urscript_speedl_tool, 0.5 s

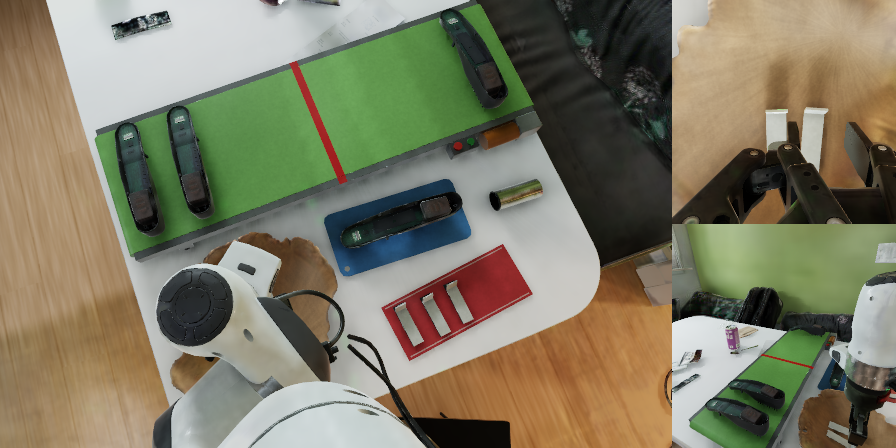R -116 791 39, 0 100 0, -92 0 -38, 40. Camera 854, 1 97 24, 100 -1 0

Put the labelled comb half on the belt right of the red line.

speedl(in_tool([-0.035, -0.176, -0.063, 0.00, 0.01, -0.80]), a=5)
rq_move(99)
